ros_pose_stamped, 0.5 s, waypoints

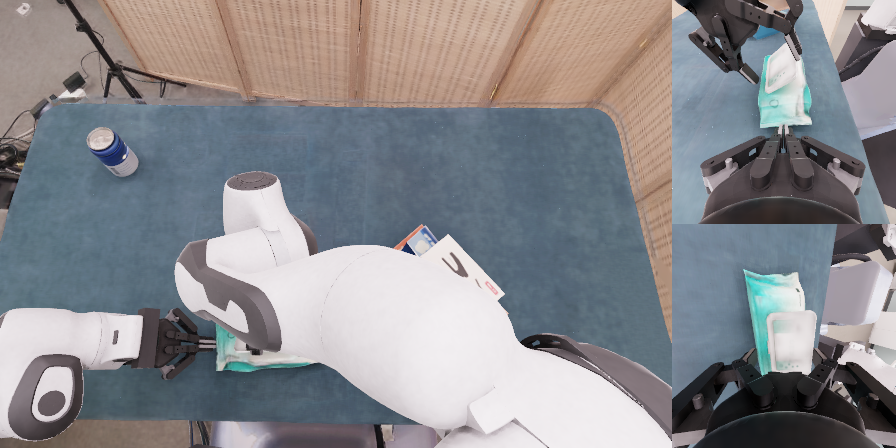R 333 141 62, -53 1 -85, -84 -13 52, 85. L 296 246 28, 12 -67 -73, -99 -17 0, 1. Camera 262 -13 864, 35 5 -94, 13 -99 0
right_pose: {position: {x: 0.3327, y: 0.1409, z: 0.0617}, orientation: {x: 0.723, y: -0.633, z: -0.211, w: 0.178}}
right_gripper: {position: 0.0848}
left_pose: {position: {x: 0.2963, y: 0.2459, z: 0.0284}, orientation: {x: 0.711, y: -0.601, z: 0.281, w: 0.235}}
left_gripper: {position: 0.0012}

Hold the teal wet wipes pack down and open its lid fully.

right_pose: {position: {x: 0.3206, y: 0.1360, z: 0.0574}, orientation: {x: 0.760, y: -0.648, z: -0.043, w: -0.012}}
right_gripper: {position: 0.0850}
left_pose: {position: {x: 0.2950, y: 0.2456, z: 0.0279}, orientation: {x: 0.711, y: -0.600, z: 0.282, w: 0.235}}
left_gripper: {position: 0.0002}
